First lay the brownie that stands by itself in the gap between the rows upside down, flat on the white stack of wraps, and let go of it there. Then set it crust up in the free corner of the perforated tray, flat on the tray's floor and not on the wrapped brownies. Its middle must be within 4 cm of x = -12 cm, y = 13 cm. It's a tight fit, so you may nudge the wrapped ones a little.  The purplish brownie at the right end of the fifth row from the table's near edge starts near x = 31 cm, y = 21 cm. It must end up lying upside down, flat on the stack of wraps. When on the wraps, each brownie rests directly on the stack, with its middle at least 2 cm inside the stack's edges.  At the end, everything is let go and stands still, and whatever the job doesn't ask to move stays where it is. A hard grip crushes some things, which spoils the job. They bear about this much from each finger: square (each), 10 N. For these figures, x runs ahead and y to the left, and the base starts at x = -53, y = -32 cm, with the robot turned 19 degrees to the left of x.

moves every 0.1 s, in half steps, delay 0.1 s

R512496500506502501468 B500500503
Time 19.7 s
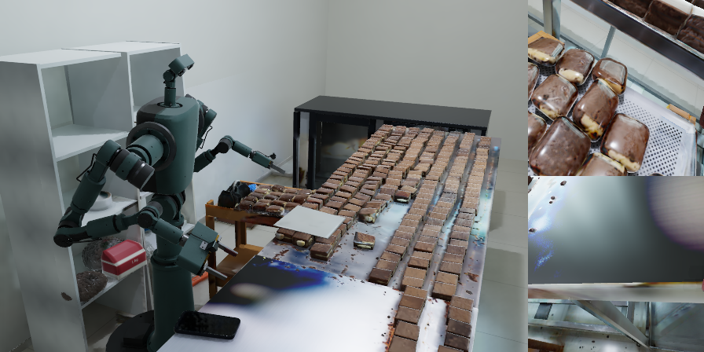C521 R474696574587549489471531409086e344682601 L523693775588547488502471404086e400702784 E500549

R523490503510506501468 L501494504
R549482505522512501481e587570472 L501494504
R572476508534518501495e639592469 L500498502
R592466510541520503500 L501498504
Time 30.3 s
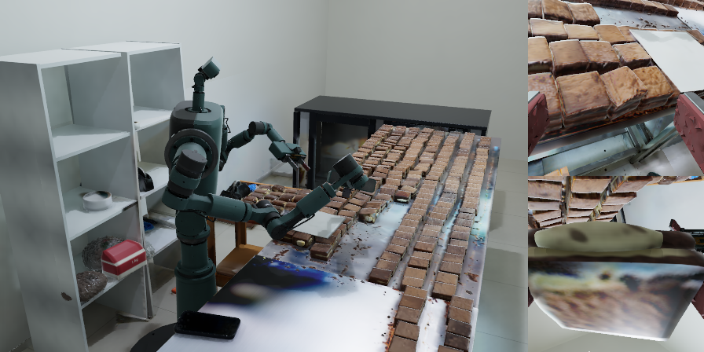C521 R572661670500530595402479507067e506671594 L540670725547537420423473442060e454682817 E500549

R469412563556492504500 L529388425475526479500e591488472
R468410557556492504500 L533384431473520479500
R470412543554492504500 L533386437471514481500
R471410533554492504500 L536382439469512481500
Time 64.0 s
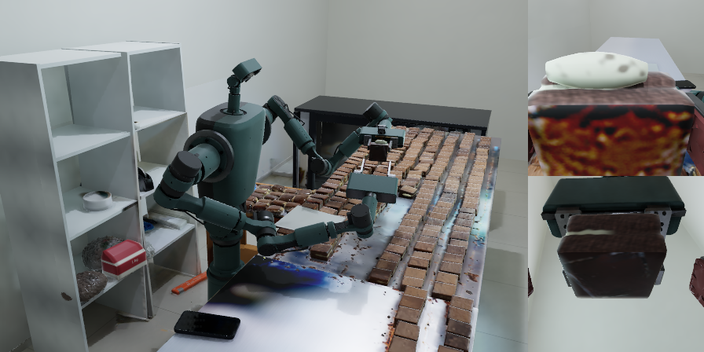C521 R593634638528456585405498530074e501678581 L595625643469507405405500531058e559665708 E500549

R510484535
R507488521500500500491
R503492509500500500491
R501496504500500500490
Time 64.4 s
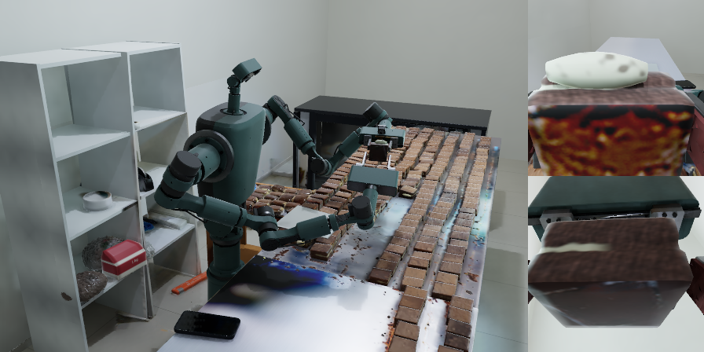C521 R595631644529456585405496530068e502675584 L595625643469507405405500531058e559665708 E500549

R501500504500500500493
R501500502500500500490
R501498502500500500492
hold
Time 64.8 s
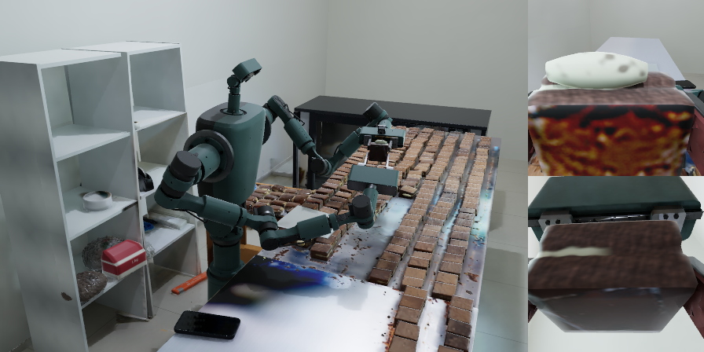C521 R595631645529456585405496530057e502675584 L595625643469507405405500531058e559665708 E500549

Re501500489
Re501502489
R499500498500500500507
hold
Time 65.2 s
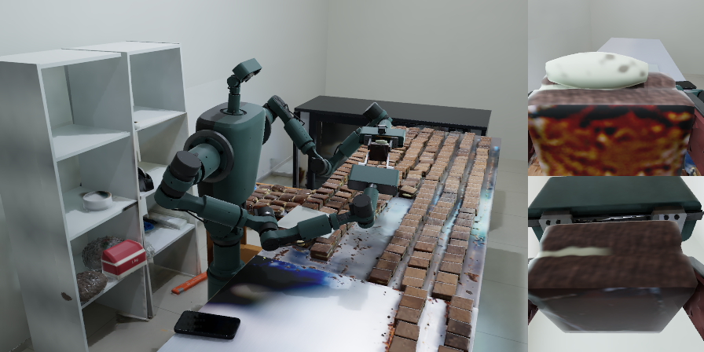C521 R595631645529456585405496530057e502675583 L595625643470506405405500530058e559665708 E500549

hold
L500500500500500500519
L500500500500500500519
R497506491 L507498521500500500508
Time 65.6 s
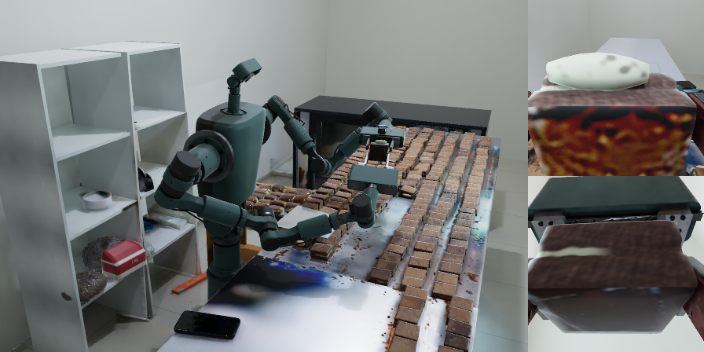C521 R595631645528456585405496530057e502675583 L595625643469506405405500531072e560665709 E500549

R494510481 L514496542
R482528489487500504500 L521496563
R469544502475500506500 L526494578
R460560524460498511500 L524496570
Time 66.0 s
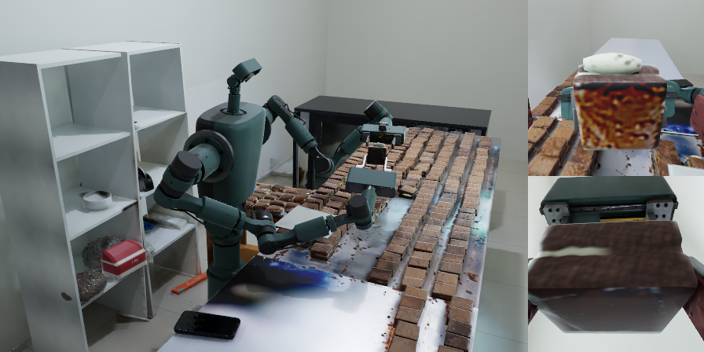C521 R592634643529462588405497530057e500678581 L598624653470506405405500531076e563665714 E500549

R453566543446498516500 L519496557
R447566543444500515500 L512496536
R446570535446500514500 L507498521
R442568524444498515500 L503500509e504506518
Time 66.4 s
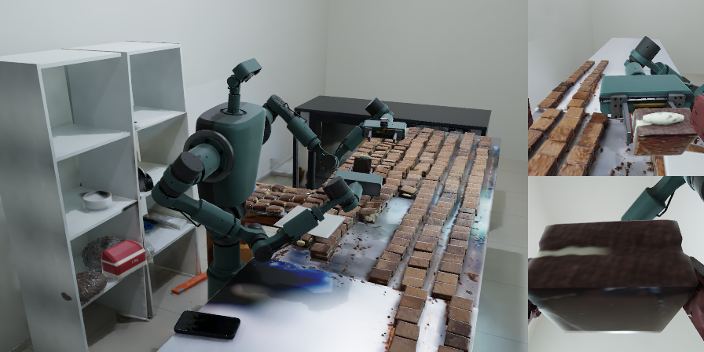C521 R582648651530501595405497530057e496682577 L602624664470506405405500530076e567664720 E500549

R439566512444498517500 Le503506514
R437560500444498517500
R434558493444498515500
R430550481444498515500
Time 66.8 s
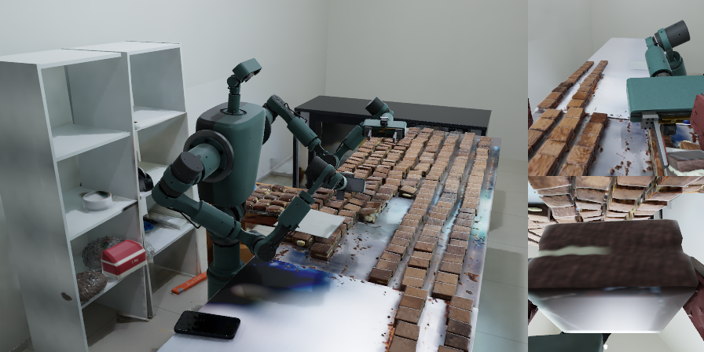C521 R568662653525543587405496530057e498680574 L602623665470506405405500530076e568664722 E500549

R428546474444498517500
R427544463446498514500
R422542456444498515500e516474530
R428550456450498515500e501490540
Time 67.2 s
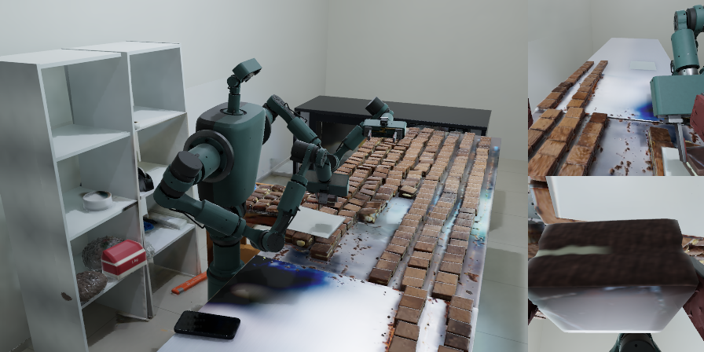C521 R552673646516578561405496530057e503674573 L602623665470506405405500530076e568664722 E500549

R435560458458498514500
R462562475473500509500
R484562491488500502500 Le501506510
R494546496e470530506 Le502506512
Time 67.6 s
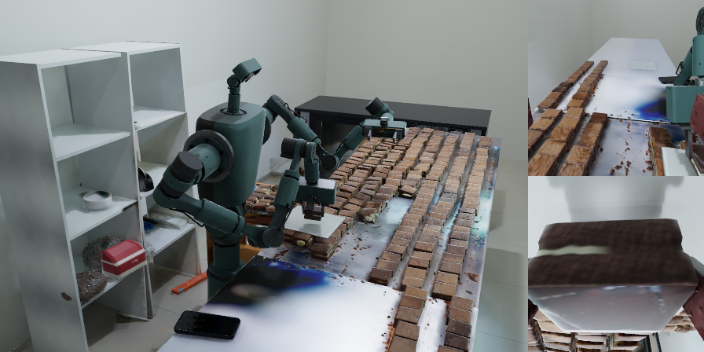C521 R542684640510592539405497530057e502674578 L602623665470506405405500530076e568664722 E500549

R497530499e477522512
R498514501
R498504501
hold
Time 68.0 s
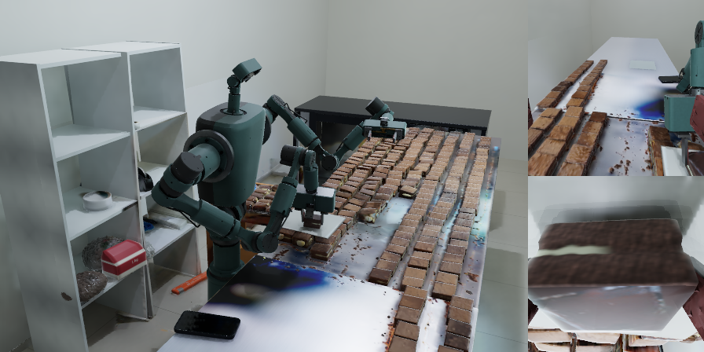C521 R542690639510592538405497531057e498678578 L602623665470506405405500531076e568664723 E500549

hold
R500504500
R500508500
R500508500
R500508500
R500508500
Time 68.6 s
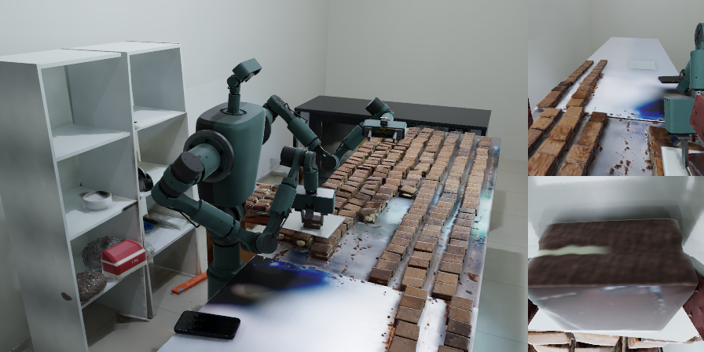C521 R541691639510592538405498531057e498679578 L602623665470506405405500531076e568665724 E500549

R498508501
R500500500
R500500500
hold
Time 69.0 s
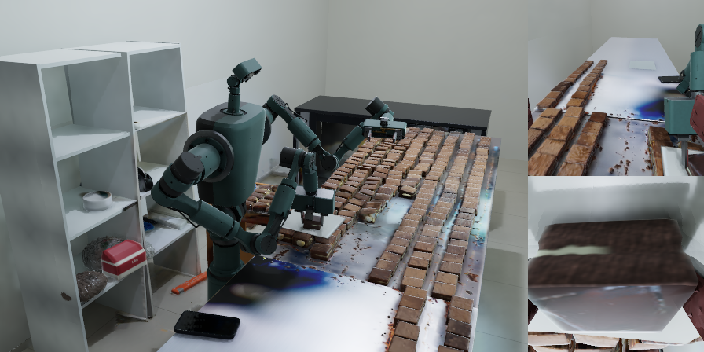C521 R541692639510592538405498531057e497679578 L602623665469506405405500531076e568665724 E500549

R497500499
R499498498
hold
R500498500500500500520
R497498499500500500520
R496490495500500500509
R497480491
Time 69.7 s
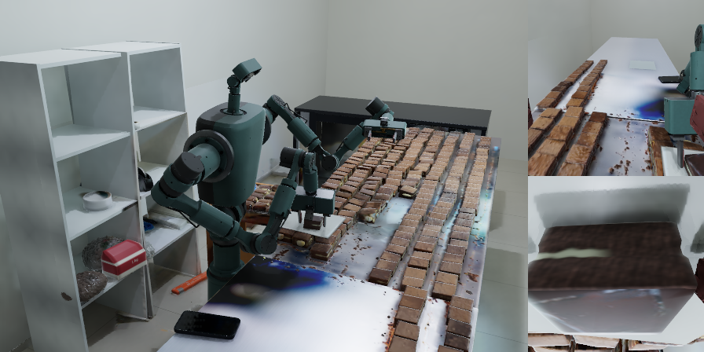C521 R541691639510592538405498530077e498679578 L602623665469506405405500531076e568665724 E500549

R496452480
R492430471
R493432473e522472527
R493444479e515476531
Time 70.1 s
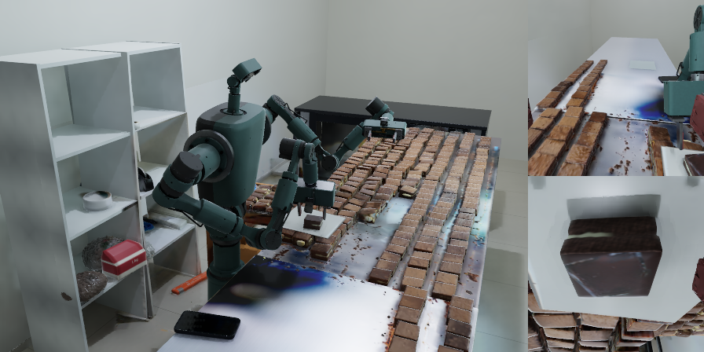C521 R540683635510592538405497530077e501676578 L602623665469506405405500531076e568665724 E500549

R494462487
R497476492
R499490496
hold
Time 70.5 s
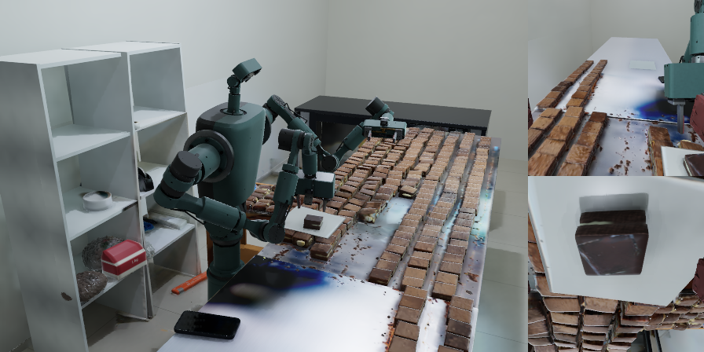C521 R539674631510592538405498530077e504672582 L602623665469506405405500531076e568665724 E500549

hold
hold
hold
hold
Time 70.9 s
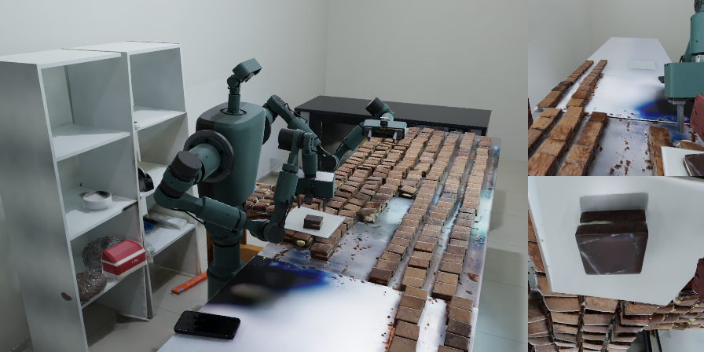C521 R539674631510592538405498530077e504672582 L602623665469506405405500531076e568665724 E500549

hold
hold
hold
hold
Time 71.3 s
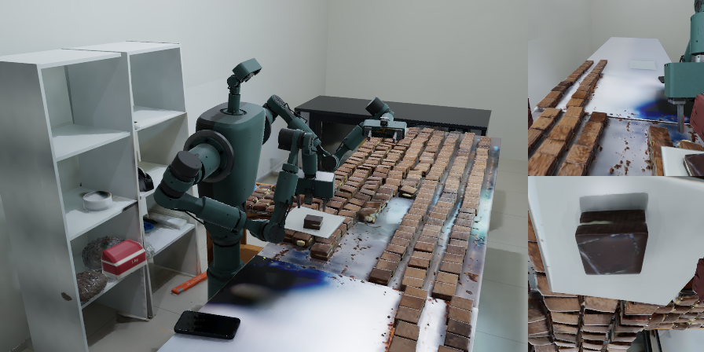C521 R539674631510592538405498530077e504672582 L602623665469506405405500531076e568665724 E500549

hold
hold
hold
hold
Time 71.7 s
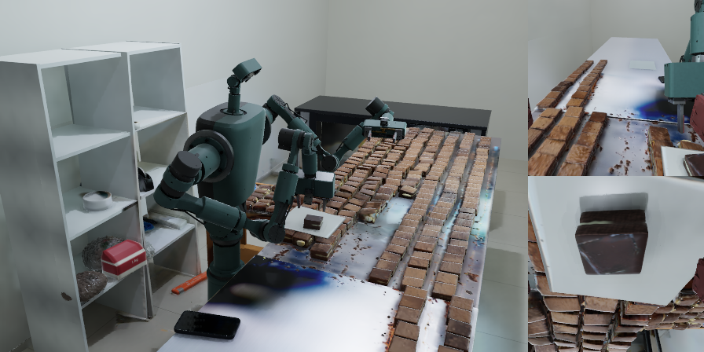C521 R539674631510592538405498530077e504672582 L602623665469506405405500531076e568665724 E500549

done
